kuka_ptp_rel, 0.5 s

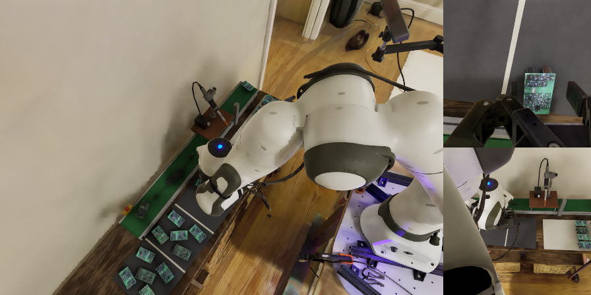R joints 24 51 -6 -115 38 177 -23, 570 129 39, 18 3 -98, -11 99 1, 59. Camera 311 430 993, 27 -43 -86, -85 -53 0

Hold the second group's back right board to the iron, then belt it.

PTP_REL {A1 0.29, A2 0.01, A3 -0.12, A4 -0.20, A5 -0.01, A6 0.54, A7 0.47}
